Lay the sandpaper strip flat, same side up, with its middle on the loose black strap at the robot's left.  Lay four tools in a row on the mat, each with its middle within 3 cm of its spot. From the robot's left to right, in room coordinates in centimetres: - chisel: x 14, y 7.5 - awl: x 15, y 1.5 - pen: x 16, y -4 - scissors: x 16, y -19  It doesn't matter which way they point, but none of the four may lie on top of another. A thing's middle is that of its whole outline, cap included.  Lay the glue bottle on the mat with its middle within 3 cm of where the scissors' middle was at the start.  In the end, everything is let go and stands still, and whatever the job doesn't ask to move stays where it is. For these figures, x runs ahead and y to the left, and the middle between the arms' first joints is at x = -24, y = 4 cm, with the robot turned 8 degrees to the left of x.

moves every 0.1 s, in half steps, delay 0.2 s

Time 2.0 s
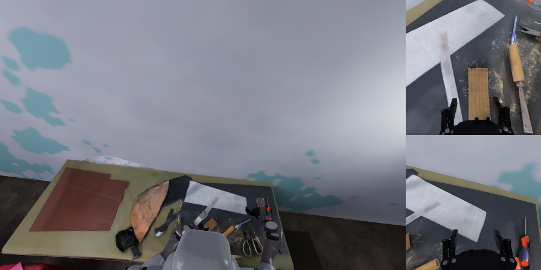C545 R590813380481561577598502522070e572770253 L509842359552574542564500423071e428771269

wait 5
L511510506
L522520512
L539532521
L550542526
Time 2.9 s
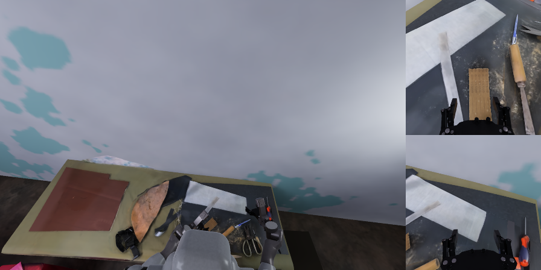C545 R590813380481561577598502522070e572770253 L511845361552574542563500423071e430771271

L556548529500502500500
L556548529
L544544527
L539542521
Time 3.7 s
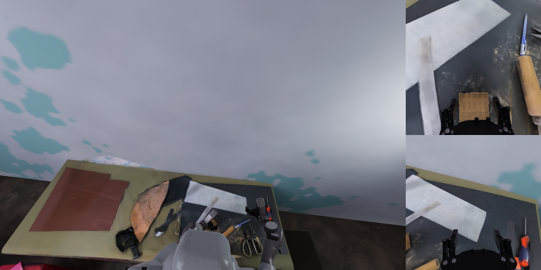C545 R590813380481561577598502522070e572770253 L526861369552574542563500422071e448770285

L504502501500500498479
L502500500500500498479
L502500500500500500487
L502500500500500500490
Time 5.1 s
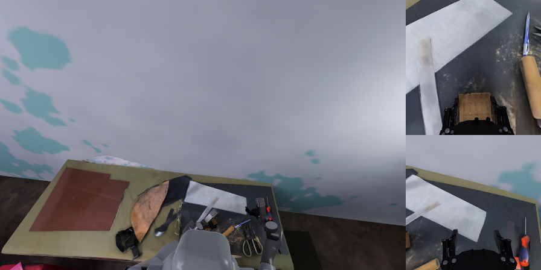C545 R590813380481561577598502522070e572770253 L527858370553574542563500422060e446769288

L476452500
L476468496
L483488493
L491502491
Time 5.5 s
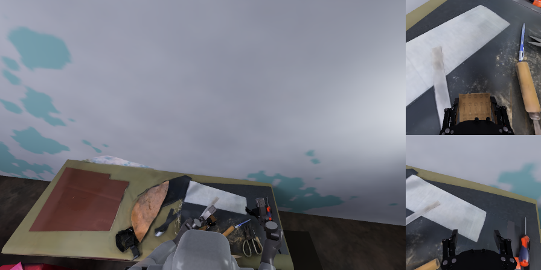C545 R590813380481561577598502522070e572770253 L523848372552574543562501422060e439770287

L496510487
L496510489
L496510489
L497508493
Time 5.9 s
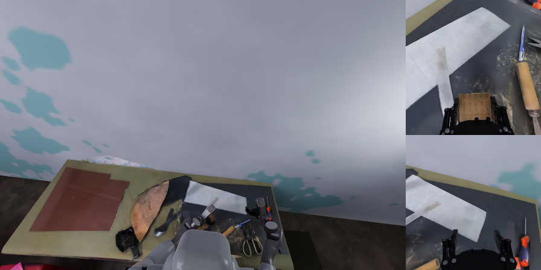C545 R590813380481561577598502522070e572770253 L522847372552574543562501422060e437770286

L497504495
L498502498
hold
hold
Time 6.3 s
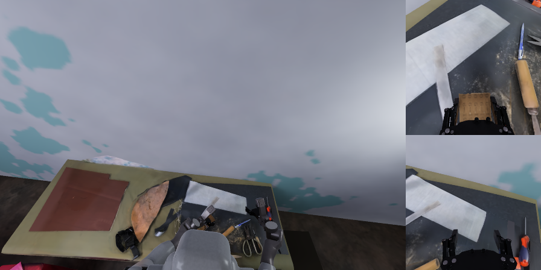C545 R590813380481561577598502522070e572770253 L522848371552574542562500422060e436770286

hold
L479500503498504502490
L459498503498508502490
L428494517499512506490
L415488525501516506490
L394486531501518508490
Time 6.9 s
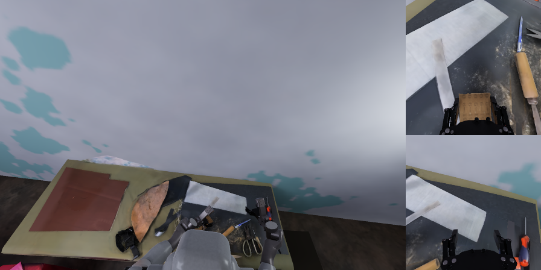C545 R590813380481561577598502522070e572770253 L514850369554576536558498418060e430768287

L382486529501520508490
L375484532501520508490
L374486530500522510490
L378490531500520510490
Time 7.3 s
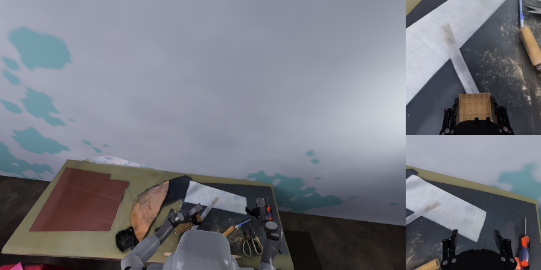C545 R590813380481561577598502522070e572770253 L492848372555579526545498411060e416762291

L383496532500518510490
L406508527501514508490
L423518524501510508490
L450528518501508504490
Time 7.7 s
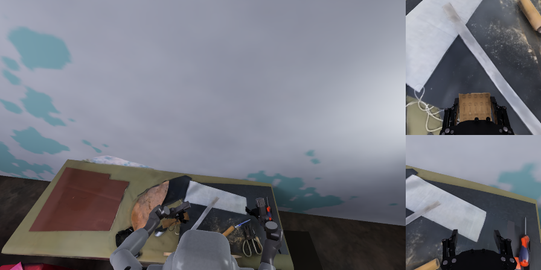C545 R590813380481561577598502522070e572770253 L470849375554583517532499405060e408756295

L469534517
L490532513
L498528512
L502516514
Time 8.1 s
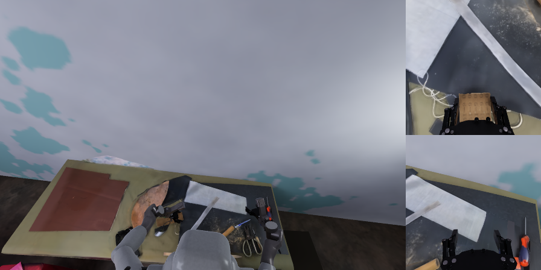C545 R590813380481561577598502522070e572770253 L463857375553583515529499404060e410755299

L500508512
L500500514502502502514
L502496512502502502511
L502492514502500500508
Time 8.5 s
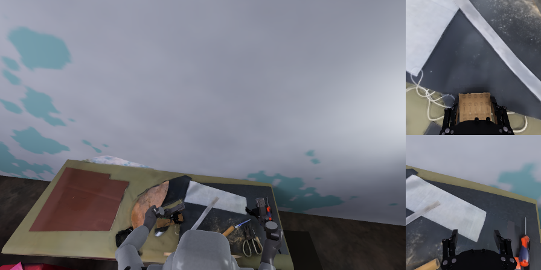C545 R590813380481561577598502522070e572770253 L463860375553584515529499404061e413756300

L500492512
L502492512
L502492512
L503494509
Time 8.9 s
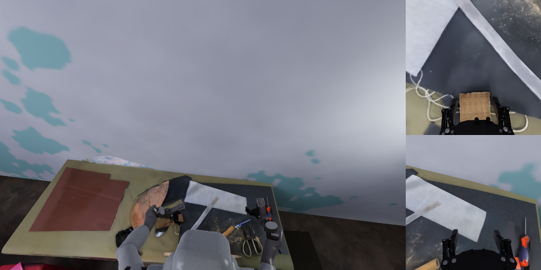C545 R590813380481561577598502522070e572770253 L463860376552584515529499404070e413756301

L501498504
hold
hold
hold
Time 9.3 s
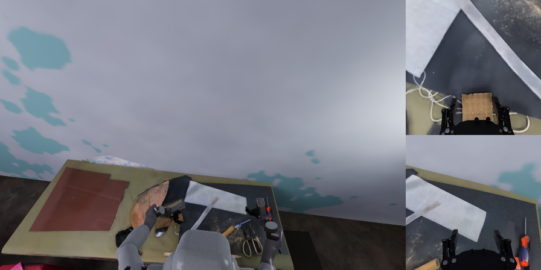C545 R590813380481561577598502522070e572770253 L463860377552584515529499404070e412756301

hold
L500486500
L502472498
L516466490500498500500
L528472476
L551476462498496498500
L562476457498492498500
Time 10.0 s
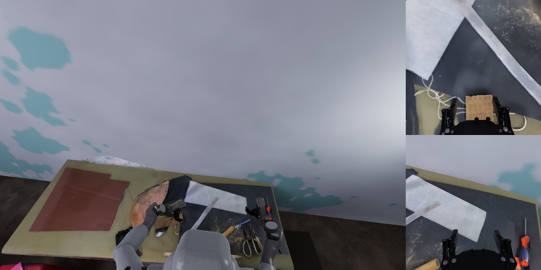C545 R590813380481561577598502522070e572770253 L465853378552584517530501405070e410755299

L584482447498490498500
L596490443498488500500
L612498433496488497494
L618500432499488496494
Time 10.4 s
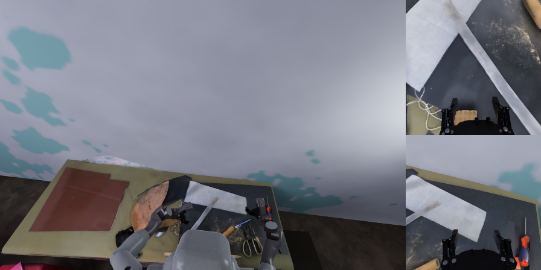C545 R590813380481561577598502522070e572770253 L481848371549584522538502408070e410758292

L619502430496488497493
L619502428496486497500
L619502430499486496500
L619504428496488497500
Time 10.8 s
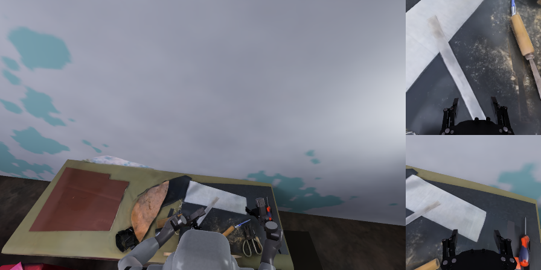C545 R590813380481561577598502522070e572770253 L501847362547584527547502411063e418765287

L612504431494488497495
L610504433494488497495
L589508439496488499495
L580506444496490497500
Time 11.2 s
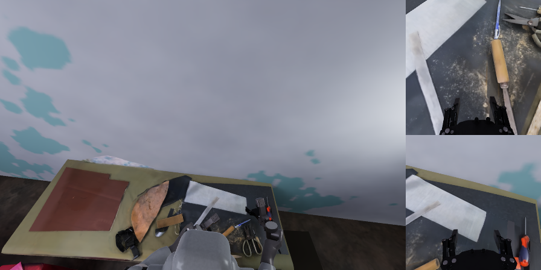C545 R590813380481561577598502522070e572770253 L526846350545584532556502417057e436771279

L560508453496492499500
L549508459496494499500
L527508472
L509508479e502500500
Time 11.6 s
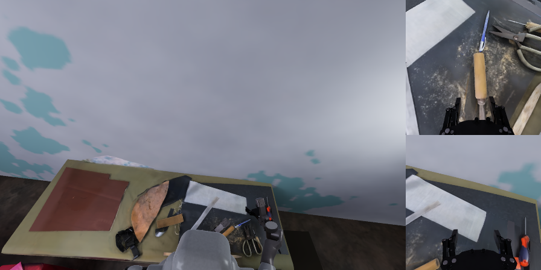C545 R590813380481561577598502522070e572770253 L539846344543583535561502421055e447772273

L498508488e495500503
L494506497
L496502501
L496502499
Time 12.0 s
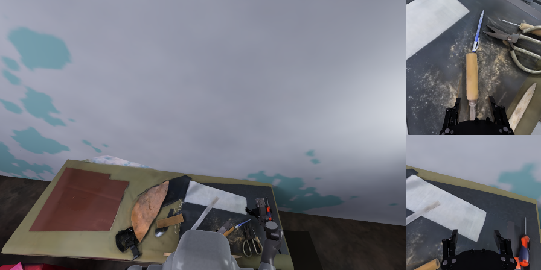C545 R590813380481561577598502522070e572770253 L541847341543584534562500421055e449772273

hold
hold
hold
hold
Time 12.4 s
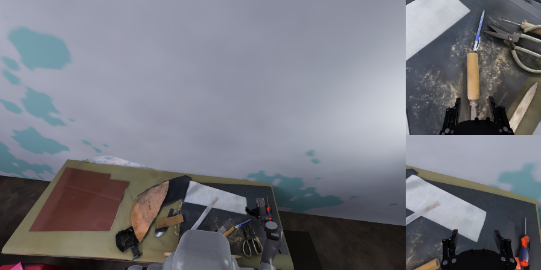C545 R590813380481561577598502522070e572770253 L540847341543584534562500421055e450772273

L507514505
L514528512
L523542522
L528548527500502500500
L521546520e531488548
L512540514e524488542
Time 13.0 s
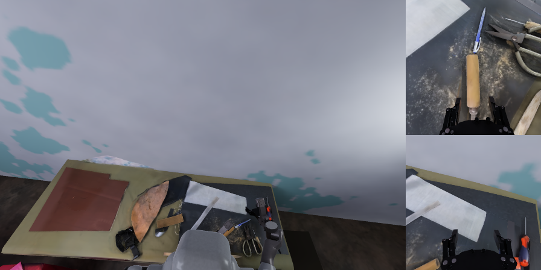C545 R590813380481561577598502522070e572770253 L544855344544583534561499421055e454771277

L504528513
L505518507
L506506503500502502462
L504500501500502502462
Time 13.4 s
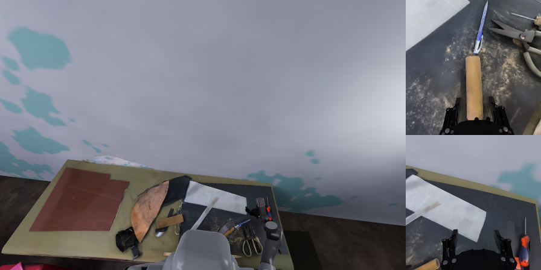C545 R590813380481561577598502522070e572770253 L546862346544584533561500421055e458769283

L504498503500500500476
L502498502500500500488e493498517
L502498502500500500488e491496521
L497498506504502503488
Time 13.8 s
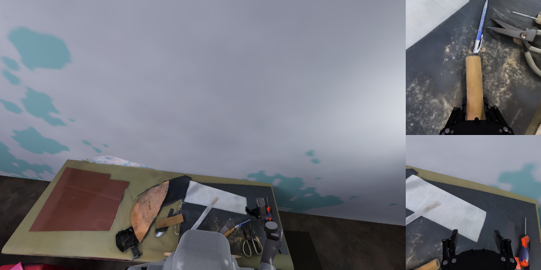C545 R590813380481561577598502522070e572770253 L546862346543584532561499421031e458769283

hold
hold
L502486498
L502472500
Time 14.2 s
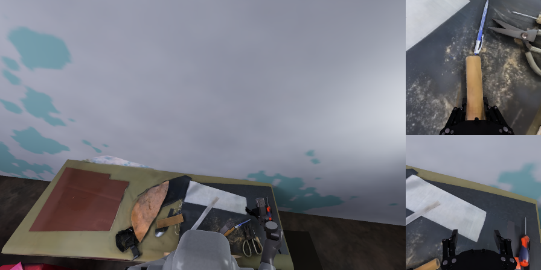C545 R590813380481561577598502522070e572770253 L546862346543584533561500421031e457769285

L493458507
L485452508
L479462505e458502511
L480474501e461500514
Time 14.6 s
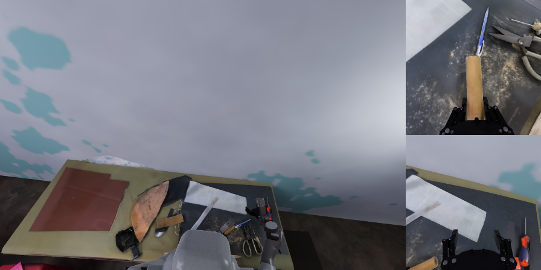C545 R590813380481561577598502522070e572770253 L545854349543584534561501421031e453769286

L485488506
L497494506
hold
hold
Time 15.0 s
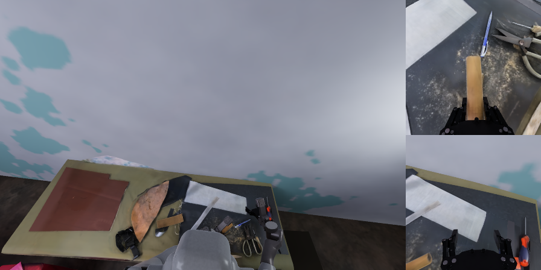C545 R590813380481561577598502522070e572770253 L542851349543584533561500421031e448770287

L480498511500490500490
L459498526500480500490
L432504534498468500490
L413510535496460499490
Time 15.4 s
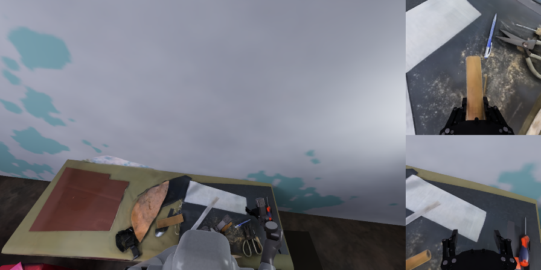C545 R590813380481561577598502522070e572770253 L538849353541583537566501425031e447770286

L407518538496456499490
L411524538498456498490
L431536525496466499490e495502495
L449546512496476499490e499498508
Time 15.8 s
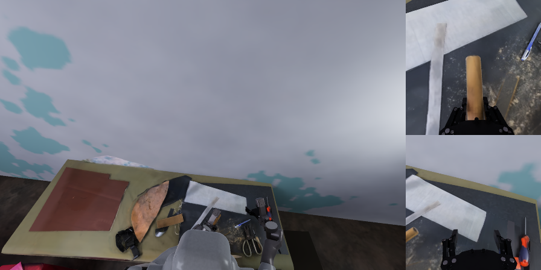C545 R590813380481561577598502522070e572770253 L520850364528583548586501449031e445771282

L470542511500490502490
L485540506
L498528500
L502518498
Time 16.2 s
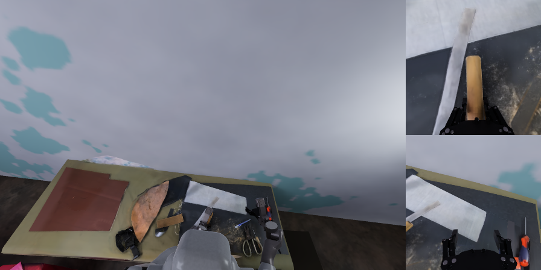C545 R590813380481561577598502522070e572770253 L513859366523584550591500458031e445771282

L504508501500500500514
L502504498498500500514
L502502498498500500511e494496513
Le494496513
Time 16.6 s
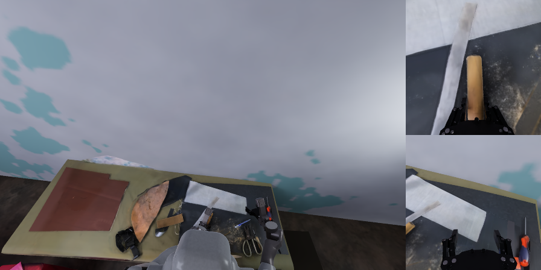C545 R590813380481561577598502522070e572770253 L513861366523584550591500458041e446771283

L496502501
L496504497
L499504496
L501504496
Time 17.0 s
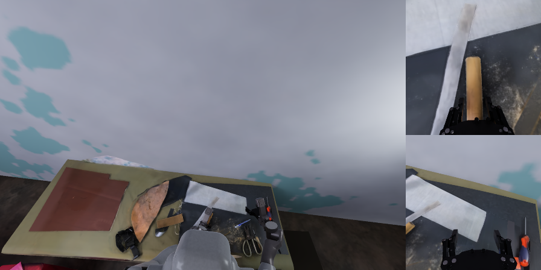C545 R590813380481561577598502522070e572770253 L513861366523584550591500458044e446770284

L501502496
hold
hold
hold
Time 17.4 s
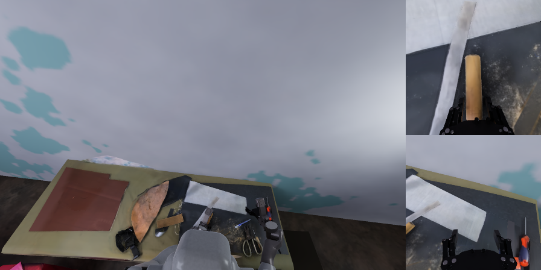C545 R590813380481561577598502522070e572770253 L513862366523584549591500458044e445770284

hold
R498508498496508501500 L498482502
R497516495491518505500 L497464504
R491520494489526506493 L487452508504498499500
R489524494487530508493 L473452506505496497500
R483530491482538511490e445504511 L451448512507496497500
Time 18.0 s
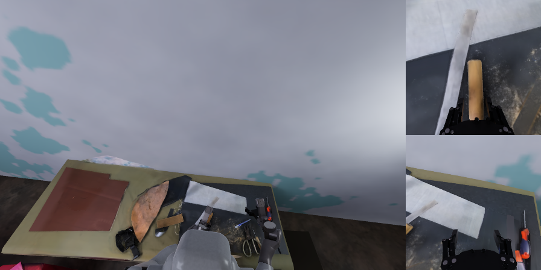C545 R591816378490565575599505509068e567771254 L512854368523583551591501458044e442770283

R484536489480546513493e438502520 L438440522511496496500
R480538489480546513490 L416442533513494494508e421492485
R479540491480548513493 L402446541515492492508
R479542491477550515490 L391448547519492493510
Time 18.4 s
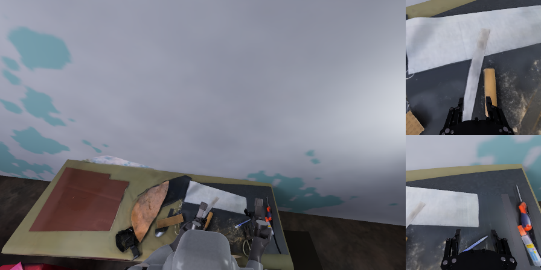C545 R590824375508576565597511476056e555771258 L500841374524578558592501461047e430770280

R477542490477550517493e488498539 L389452547519492493506
R481542491476548512489 L387454547517492495508
R484546487474548512492 L387454549517492495506
R481542493478548513490 L389454549517492493508
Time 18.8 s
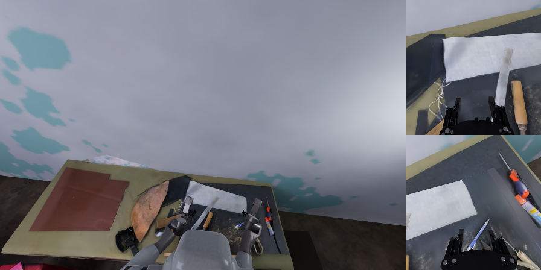C545 R587834371521587544579511439043e546770268 L478829386524567570594501467058e415765278

R483540491478546511493 L389456547517490493505
R485536493480538509492 L403462539515492494506
R486530496484532510495 L416470531513494496500
R490522496489526508495 L433482524509494497500
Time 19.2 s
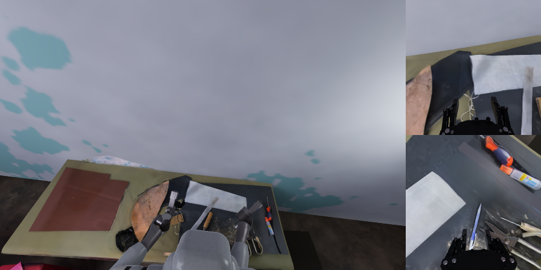C545 R584843368525594521553504415032e546769278 L457818398524555580596500472066e404760277

R492518499491522507500 L445490517506496499500
R496510501495512503500e513496518 L471500505
R497502504e512500504 L486506496e504504490
L499508492e508506491
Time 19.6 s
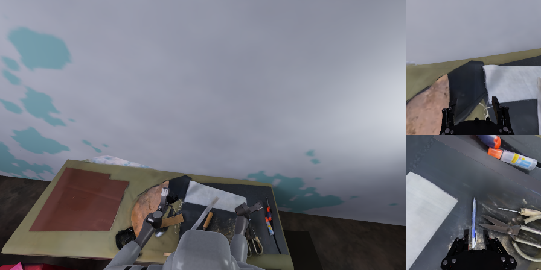C545 R583846367523597511540501408027e546767285 L448813402522549584597500474068e401758276

L501510492
L501510492
L501510492
L501510494
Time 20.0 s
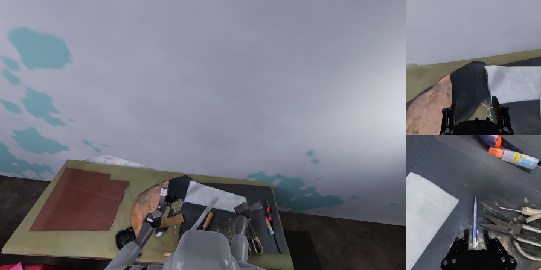C545 R583846367523597511539501408027e547767285 L446813403522549584597501475068e401758275

L501506496
hold
hold
hold
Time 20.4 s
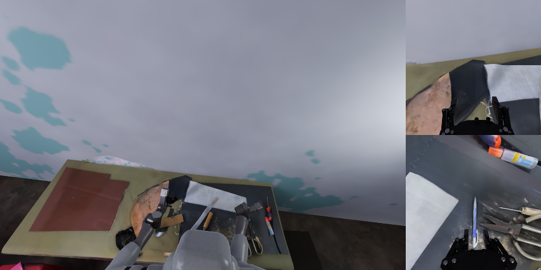C545 R583847367524597511539501408027e547767285 L447814402522550584597500474068e401758275

hold
R487510494
R475522490
R470540487
R474550488e523506494
R487552492e536506502
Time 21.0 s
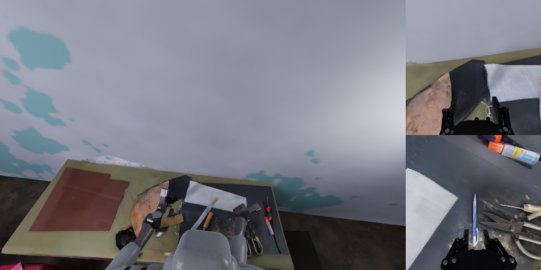C545 R580851366524596511539501408027e548768284 L447814402522550584597500474068e401758275

R507550497498500498500
R508536503
R503524507
R503512507e527500508
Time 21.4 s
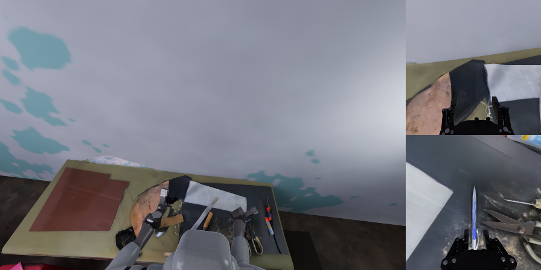C545 R578861365524597510538500407027e552768284 L447814402522550584597500474068e401758275

R501506504e528502503
R506502503
hold
hold
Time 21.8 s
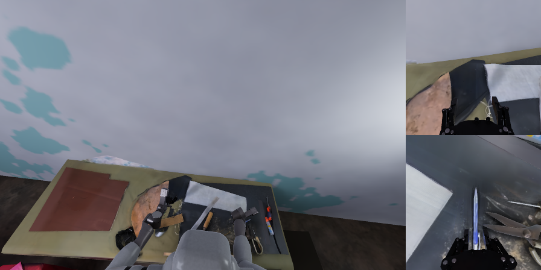C545 R579863365524597510538500408027e555768286 L447814402522550584597500474068e401758275

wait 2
R500502502500500500494
R500506502500500500494
R500508500500500500489
R500506500500500500491
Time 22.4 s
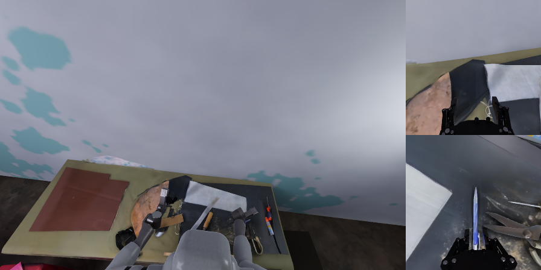C545 R579864365524597510538500408022e556768286 L447814402522550584597500474068e401758275

R502504500500498500490e522500502
R502504500500498500494e524500500
R507502497498498498489
R501502496498500500489
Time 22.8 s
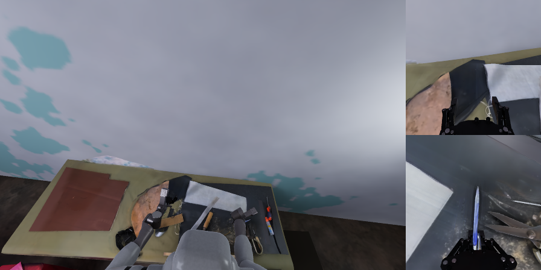C545 R578864366523597511538501408012e558768286 L447814402522550584597500474068e401758275

R501502496498500500490
R501502496
R501502496
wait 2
R500488498
R498476498
R489460504
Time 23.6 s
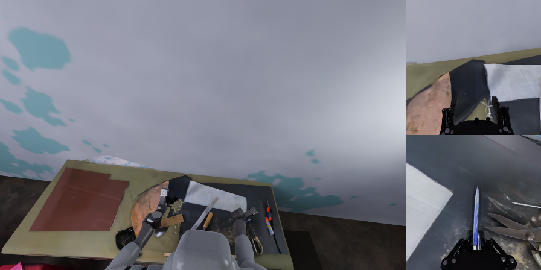C545 R579864365524597509539499408011e558768286 L447814402522550584597500474068e401758275

R477452504
R471460503e501506480
R471470503e505504485
R489482504
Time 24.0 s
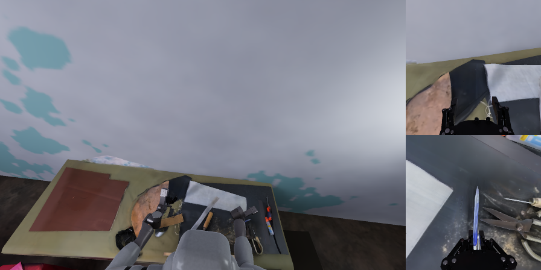C545 R575856364523597509538499408011e557769283 L447814402522550584597500474068e401758275

R495492505
R495496505
R495496505
R497494508
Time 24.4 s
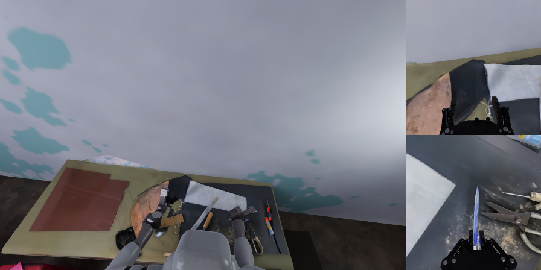C545 R574855364524597509539499408011e558769281 L447814402522550584597500474068e401758275

R497494508
R497496506
R497498504
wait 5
R483500495500490500491
R465500490500478500491
R445502479500464500491
R431504475500456500491
